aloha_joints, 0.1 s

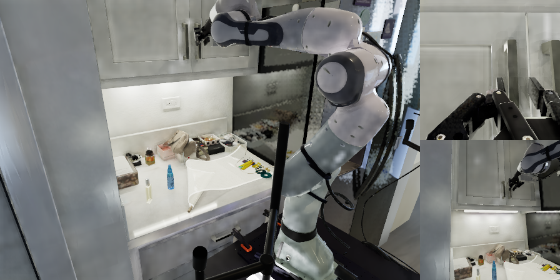R joints -5 -29 5 -114 -9 145 11, 572 -8 648, 86 -12 -50, 13 99 0, 34. Camera -361 667 678, 73 -56 -39, -61 -79 0
[-0.087, -0.504, 0.086, -1.989, -0.159, 2.524, 0.186, 0.39]

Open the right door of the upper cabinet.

[-0.094, -0.453, 0.086, -1.978, -0.163, 2.566, 0.187, 0.38]
